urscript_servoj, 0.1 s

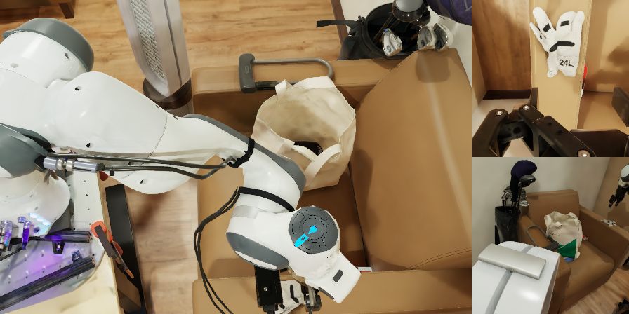R joints -38 32 3 -107 1 144 -24, 550 -378 150, 10 -2 -100, 23 97 0, 77. Camera 360 -536 1112, 12 45 -89, 96 -28 -1
servoj([-0.6619, 0.5628, 0.0522, -1.8590, 0.0200, 2.5104, -0.4201])
rq_move(32)

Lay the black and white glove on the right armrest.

halt
